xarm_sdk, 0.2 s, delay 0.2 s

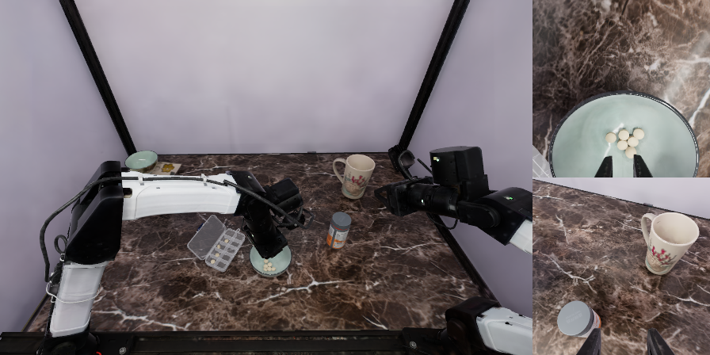R 278 -291 218, 76 31 -57, 37 -93 -1, 37. L 207 -10 75, 12 -18 -98, -84 -54 0, 17. Camera -176 -1 655, 76 0 -65, 0 -100 -1
right.set_servo_cartesian([277.9, -291.3, 218.1, -179.1, -55.4, 20.7])
right.set_gripper_position(339)
left.set_servo_cartesian([207.4, -9.7, 74.6, -179.8, -12.5, -57.4])
left.set_gripper_position(160)

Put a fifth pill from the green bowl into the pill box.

right.set_servo_cartesian([277.8, -291.3, 218.0, -179.2, -55.4, 20.8])
right.set_gripper_position(332)
left.set_servo_cartesian([210.2, -15.5, 40.0, -179.9, -13.0, -57.5])
left.set_gripper_position(163)
